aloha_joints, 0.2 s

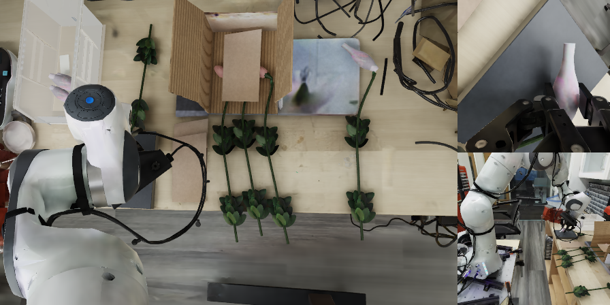R joints 21 37 9 -102 23 132 -30, 514 368 52, -26 28 -92, -62 69 38, 29. Camera 469 -8 865, 12 15 -98, 2 -99 -15
[0.371, 0.643, 0.150, -1.784, 0.397, 2.304, -0.532, 0.33]

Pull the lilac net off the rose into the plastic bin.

[0.366, 0.623, 0.152, -1.819, 0.404, 2.317, -0.544, 0.33]
